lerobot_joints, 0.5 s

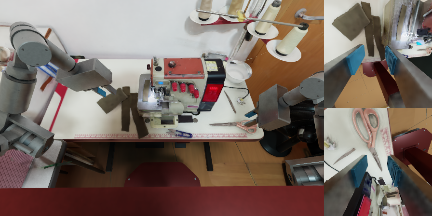R joints 129 -75 73 93 38 -117 -45, 337 -370 111, 7 21 -98, -95 32 0, 36. L joints -126 -86 124 -107 -36 114 -54, 415 209 210, 14 -30 -94, 1 -95 30, 38. Torso joints 194. Base. Head 0 60. Camera 61 -1 709, 49 0 -87, -1 -100 0
{"right_j1.pos": 128.5, "right_j2.pos": -74.8, "right_j3.pos": 73.0, "right_j4.pos": 93.5, "right_j5.pos": 38.3, "right_j6.pos": -116.8, "right_j7.pos": -44.5, "right_grip.pos": 49, "left_j1.pos": -126.1, "left_j2.pos": -86.2, "left_j3.pos": 123.7, "left_j4.pos": -107.4, "left_j5.pos": -36.0, "left_j6.pos": 114.2, "left_j7.pos": -53.5, "left_grip.pos": 52, "t1.pos": 193.9, "forward.pos": 0.0, "left.pos": 0.0, "turn_left.pos": 0.0, "pan.pos": 0.0, "tilt.pos": 60.0}

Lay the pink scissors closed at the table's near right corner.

{"done": true}
